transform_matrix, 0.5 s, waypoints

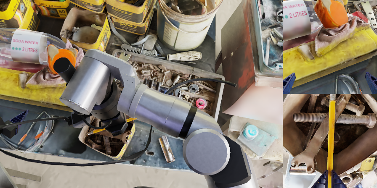R 339 94 132, -5 -12 -99, 93 36 -9, 7. L 344 406 174, 75 -33 -58, -41 -91 -1, 103. Camera 130 13 949, 34 4 -94, 12 -99 0
right matrix: -0.365 0.929 -0.055 0.339 0.927 0.357 -0.115 0.094 -0.087 -0.093 -0.992 0.132; gripper: 0.007
left matrix: 0.521 -0.411 0.748 0.344 -0.248 -0.912 -0.328 0.406 0.817 -0.014 -0.577 0.174; gripper: 0.103

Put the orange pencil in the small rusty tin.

right matrix: -0.364 0.930 -0.053 0.337 0.927 0.357 -0.116 0.097 -0.089 -0.091 -0.992 0.121; gripper: 0.000
